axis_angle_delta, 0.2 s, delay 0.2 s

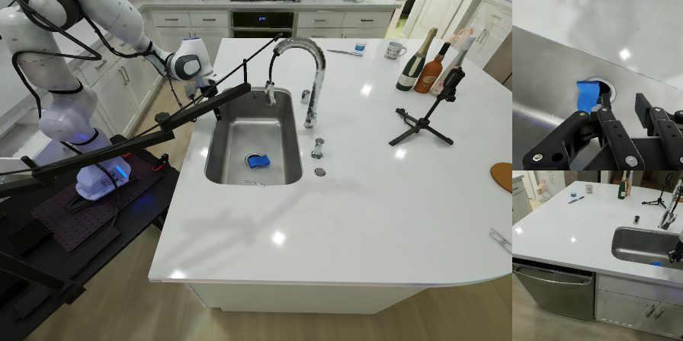R 464 -241 42, 2 -21 -98, 61 77 -16, 32. Camera -209 -915 705, 55 37 -75, 56 -83 0

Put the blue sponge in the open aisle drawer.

position: 4.5 -11.0 -10.7; rotation: 0.07 -0.84 -0.54 6.0; gripper: 3.3
